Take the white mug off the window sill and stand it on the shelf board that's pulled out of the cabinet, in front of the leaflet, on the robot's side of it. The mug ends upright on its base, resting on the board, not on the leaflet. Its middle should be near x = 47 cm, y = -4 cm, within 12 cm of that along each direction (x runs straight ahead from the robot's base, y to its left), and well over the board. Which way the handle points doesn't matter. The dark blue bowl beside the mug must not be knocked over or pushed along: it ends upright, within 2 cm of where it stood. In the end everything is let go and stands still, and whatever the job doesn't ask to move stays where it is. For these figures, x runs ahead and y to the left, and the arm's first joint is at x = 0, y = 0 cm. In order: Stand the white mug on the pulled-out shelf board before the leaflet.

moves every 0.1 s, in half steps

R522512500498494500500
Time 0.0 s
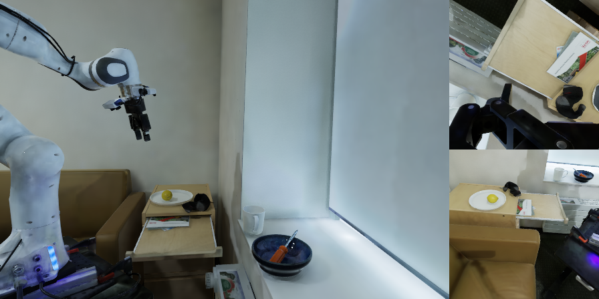C508 R419528498515598511438501579085e341455391

R545522498498486500500
R590542497496474501494
R629560494494464501494
R657574495490456500490
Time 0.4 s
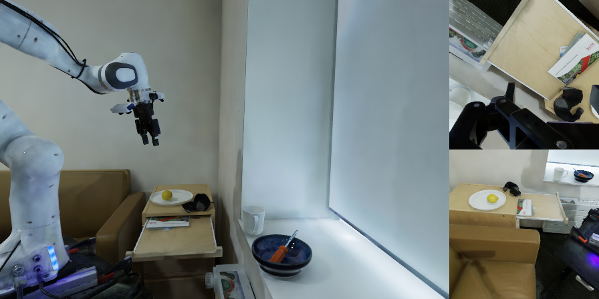C508 R429533496513598512429501571078e347452395

R673580497488452500495
R678580502488450500491
R682580505486450500500
R684580505486450500492
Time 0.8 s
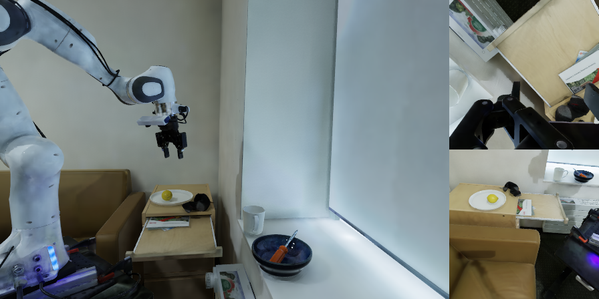C508 R452545495509599511415502552068e362447409

R684580505486448500500
R683582507486448500492
R681584511490448500500
R678590514489450502492
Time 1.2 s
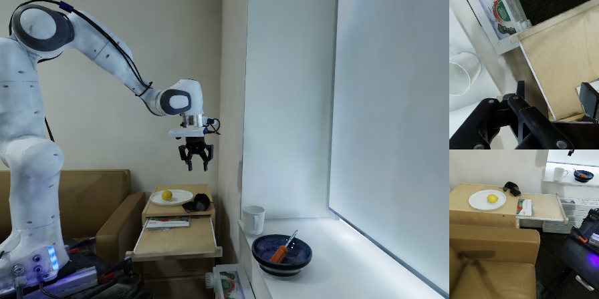C508 R476557493507600506404505528059e380448426

R678594514492450501500
R678600514492450501492
R677604512492448501500
R668606513492450501492
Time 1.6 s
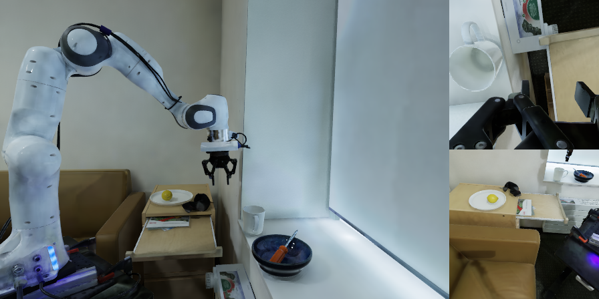C508 R499572492505600502400505504050e397456442

R658608513492454501500
R627592516496468501495
R600576519500480502500
R564544519502490502500
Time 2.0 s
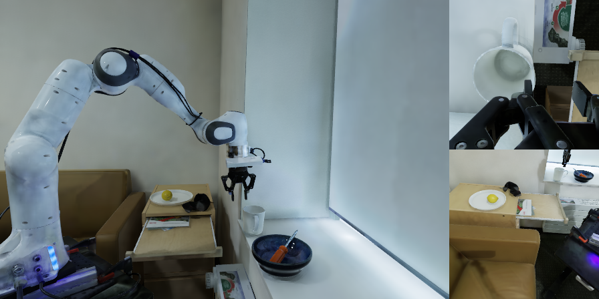C508 R516586491505600499401505488045e412468452

R539516519504494503500
R519496518
R510488514
R504488511
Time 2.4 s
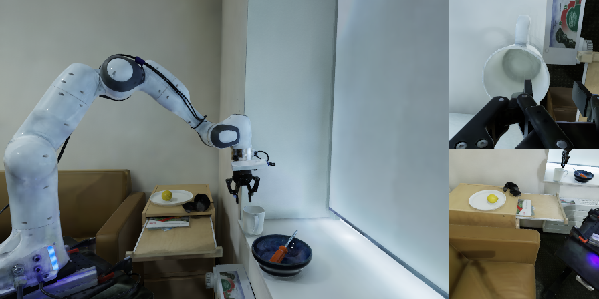C508 R519588493505600499401505486045e415472453

R503492509
R501494506
R502498502
hold
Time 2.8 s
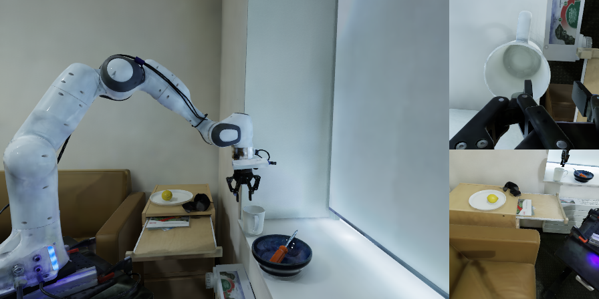C508 R519587494504600501401504486045e415472453

hold
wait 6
R500524500
R500550502
R500584502
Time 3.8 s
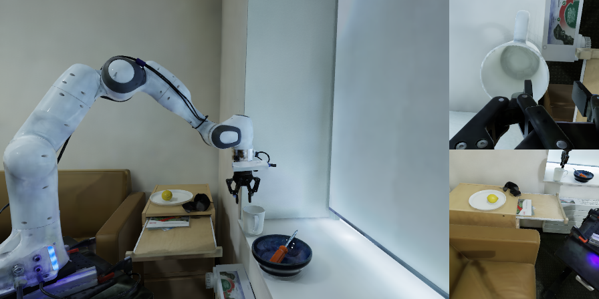C508 R519590494503600500401503486045e416474454

R503606505
R506600503501500496495
R506584503501500496495
R508548503501500496495
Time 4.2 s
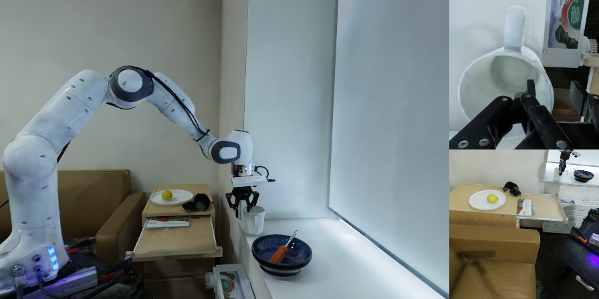C508 R518605494502600499401502486040e420479456

R510520504
R510500504503500496494
R510494504503500496495
R506496503503500496484
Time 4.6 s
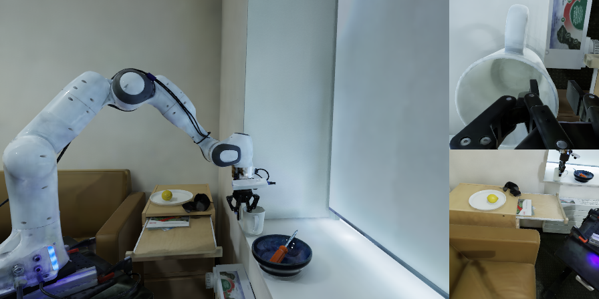C508 R519606494503600500401503486033e421481457

R504498503503500496488
R502498502503500496468
R500498500500500498477
R496500497500500498478
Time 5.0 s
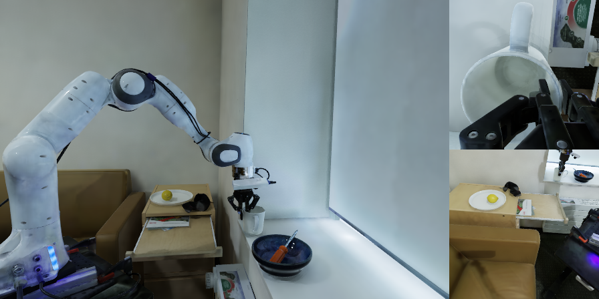C508 R520606494504600500401504486010e421481457

R496500497500500500486
R494500497500500500494
R494500497500500500494
R494500497500500500494
R494500497
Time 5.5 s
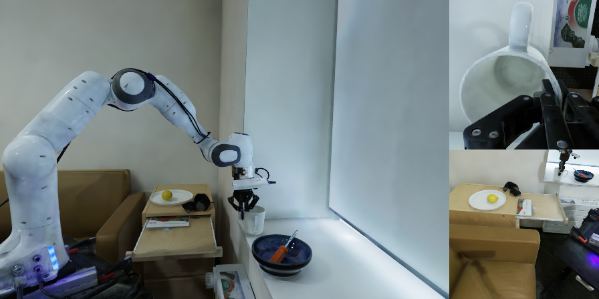C508 R520606494504600501401505486006e421481456

R496500497
R496500497
R496500497
R496500497
R496500497
R496500497
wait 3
R498480500
R498462500
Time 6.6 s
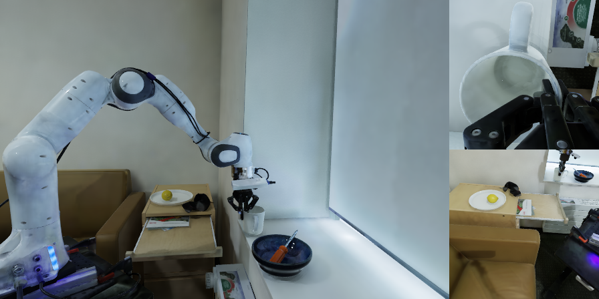C508 R519606494504600501401504487006e421480456

R498446500
R504432501
R508436501
R508450501
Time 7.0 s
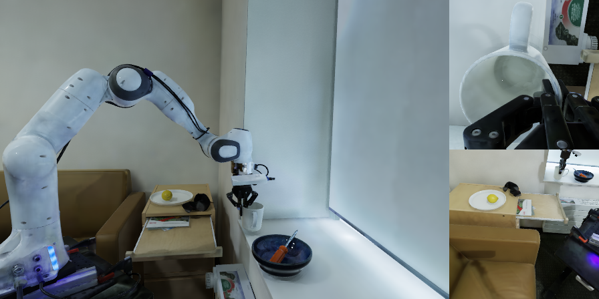C508 R518601494503600501401503487006e420478455

R509464497
R509476497
R511478498
R512478500
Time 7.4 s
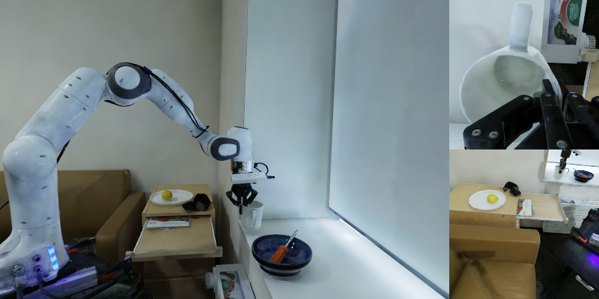C508 R518600494503600502401503487006e419477455

R512478500
R510482500
R508488499
R506496501
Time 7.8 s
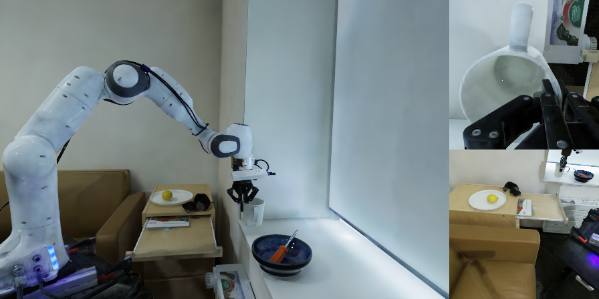C508 R519597494504600501401504486006e418476454

R504502503
R502504502
R502506502
R504506503
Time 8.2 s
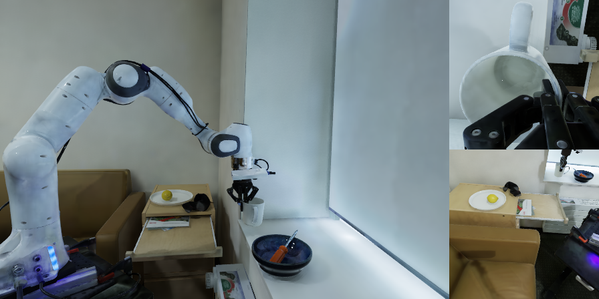C508 R519597494504600501401504486006e418476454

R504506501
R504506501
R504506501
R504504501
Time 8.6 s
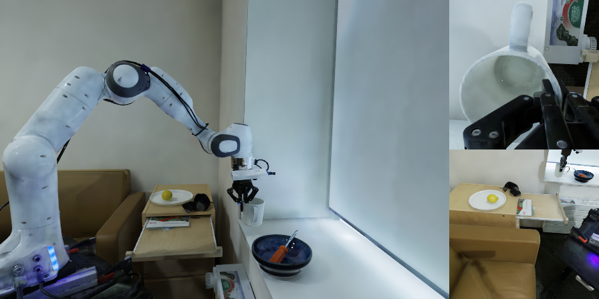C508 R519597494504600501401504487006e418476454

R504502501
hold
hold
hold
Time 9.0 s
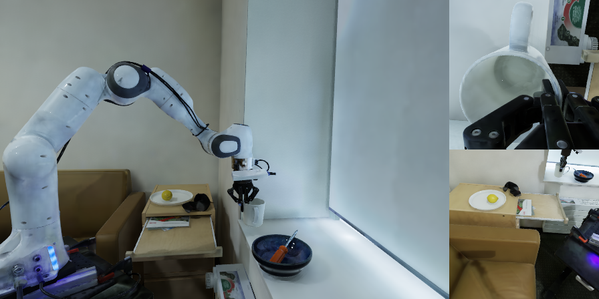C508 R519597494504600500401504486006e418476455

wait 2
R477502504
R456504509
R414506516
R379506520
R348502523
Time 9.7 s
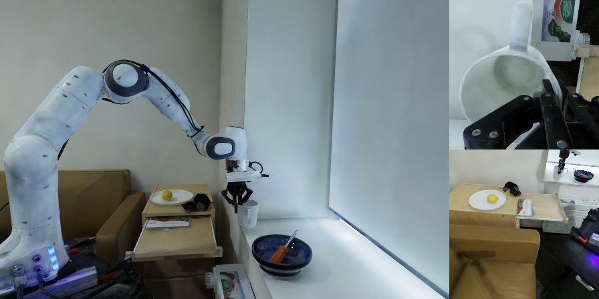C508 R511600497503600499401503486006e415474456

R328496521
R316494519
R312492516
R311492514
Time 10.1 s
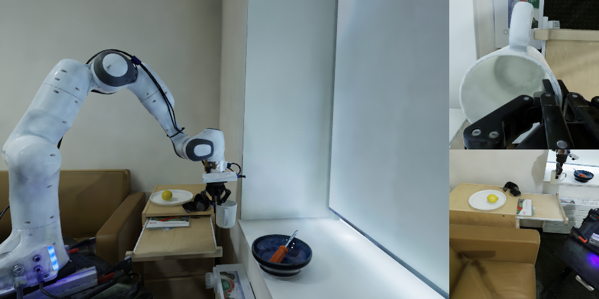C508 R488603503503600498401503486006e405466456

R313492512
R315492513
R317492513
R319496513505500497494
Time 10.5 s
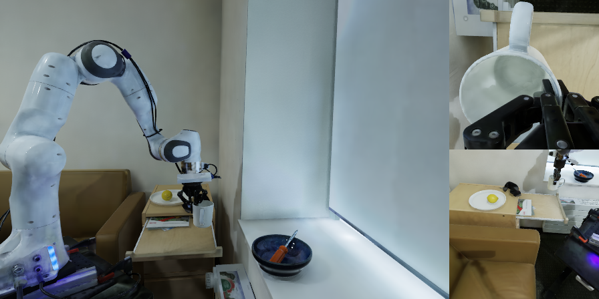C508 R463604507503600498401503486006e395460454

R323498514507500497494
R338518513507500497494
R354538509507500497494
R392556502
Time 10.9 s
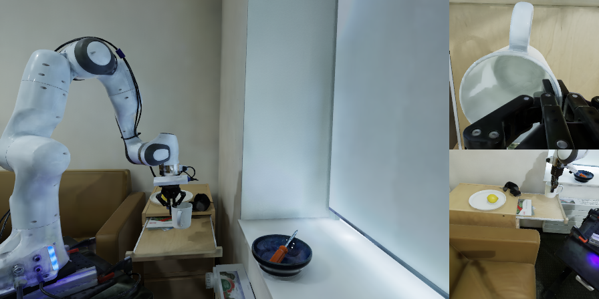C508 R440609511504600499401503486006e389457454

R425566497
R458564495
R478560496
R490550498
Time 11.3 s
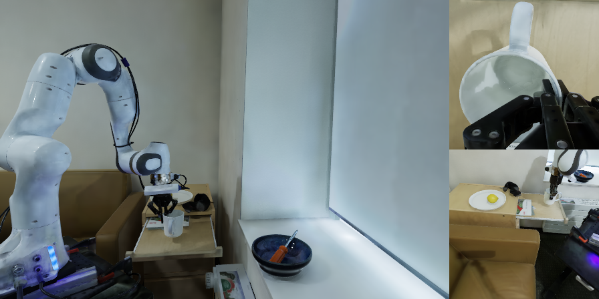C508 R432618510504600499401504486006e390460459

R494540501
R495530503
R497522506
R499516506
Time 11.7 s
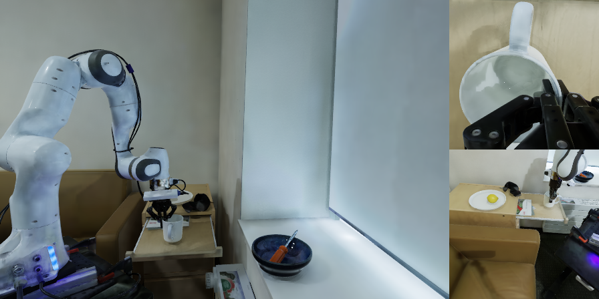C508 R432623510504600498401504485006e391463463

R499514506
R499512506
R497512504
R497508504
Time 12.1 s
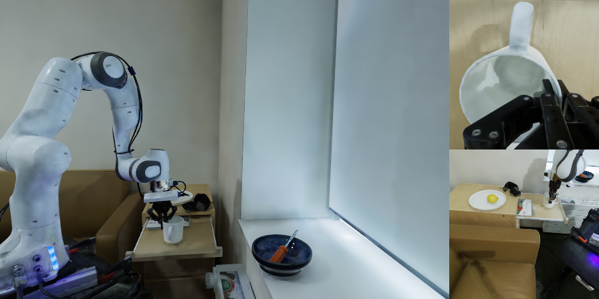C508 R432624510505600499401504485006e392464464

R498506502
R498506502
R496506501
R496506501
R496506501
R496506499
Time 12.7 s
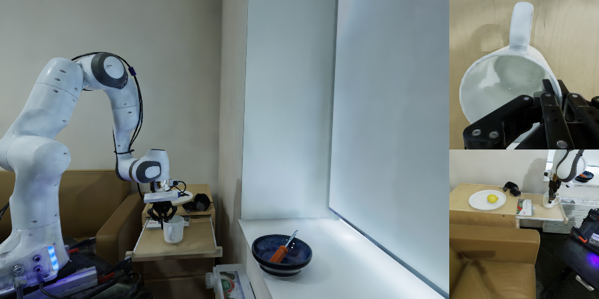C508 R432625511505600500401505486006e393464464

R494506497
R495506495
R495506495
R495506495
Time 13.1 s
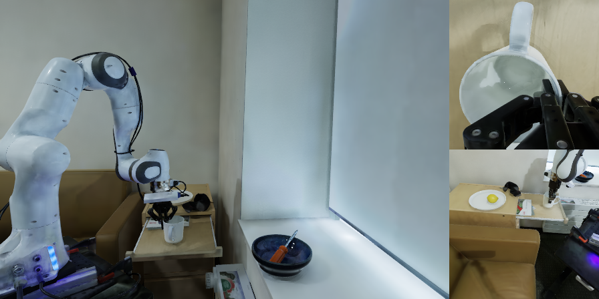C508 R432625511505600501401505487006e393464464

R495506495
R495506495
R495506495500498502540
R495504495500498502540
R495504495500498502540
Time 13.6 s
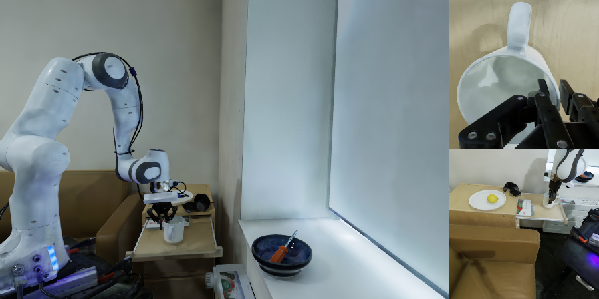C508 R432625511504600501401505487020e393465464

R497502495498498500540
R498474498500498500540
R498446498500498500540
R498406498500498500540
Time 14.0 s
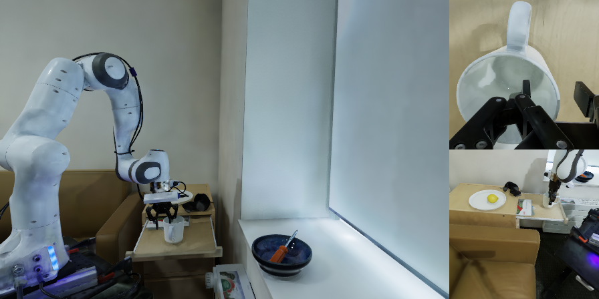C508 R432624511505600501401505487053e393464463

R497372495498500500535
R494366489498498502527
R490374486498498502519
R487412480496498499511
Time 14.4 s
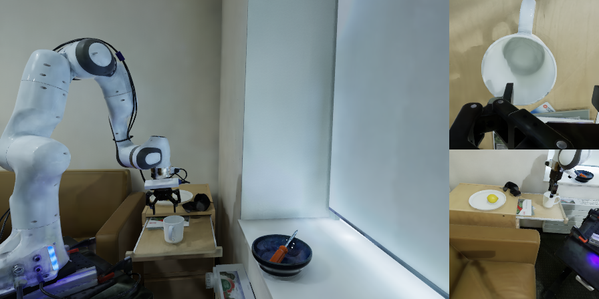C508 R433611513504600503401504487082e388457454

R490446478
R490472478
R493486481494500499500
R494490485
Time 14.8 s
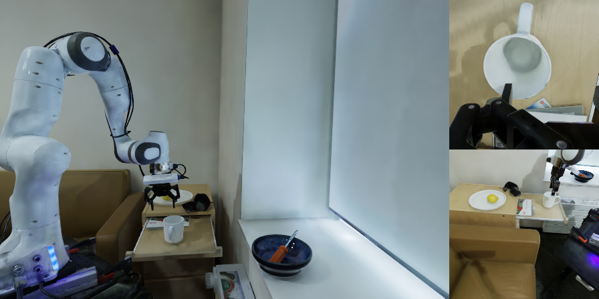C508 R432605512504600503401504486084e385454449

R496488485
R498486489
R497488493
R499490496
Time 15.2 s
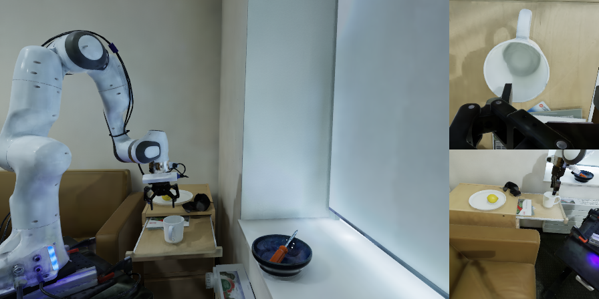C508 R432604511505600501401505486084e384453448

R498496498
hold
hold
hold
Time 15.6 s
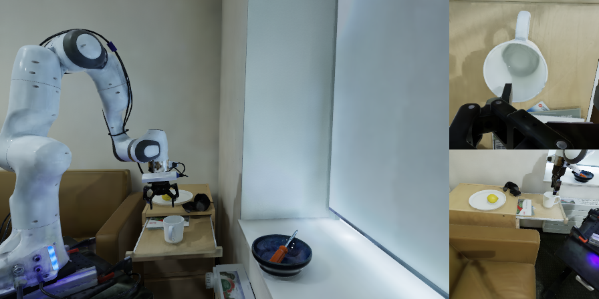C508 R432604510505600500401505486084e384453447

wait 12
R501500504
R503500505
R503500505
hold
